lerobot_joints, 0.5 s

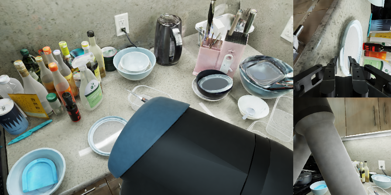R joints -233 -62 128 -139 -30 161, 530 -125 31, 61 64 -47, 32 34 88, 22. Camera 143 2 766, 60 -26 -76, -39 -92 0
{"j1.pos": -233.1, "j2.pos": -61.9, "j3.pos": 128.0, "j4.pos": -139.1, "j5.pos": -29.7, "j6.pos": 160.5, "grip.pos": 25}

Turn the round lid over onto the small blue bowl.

{"j1.pos": -231.9, "j2.pos": -61.0, "j3.pos": 128.1, "j4.pos": -141.9, "j5.pos": -29.4, "j6.pos": 162.6, "grip.pos": 25}
